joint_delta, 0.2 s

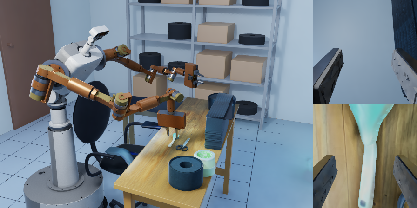R joints 20 79 31 -55 65 87 -36, 565 -7 48, 0 20 -98, 100 0 0, 42. L joints 23 34 -60 -103 -3 11 32, 643 361 291, 81 -59 -2, -2 1 -100, 36. Camera 1075 -1678 875, -32 88 -34, 94 34 0

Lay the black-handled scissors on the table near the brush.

R514489506482509520508503 L500500500500500500500499
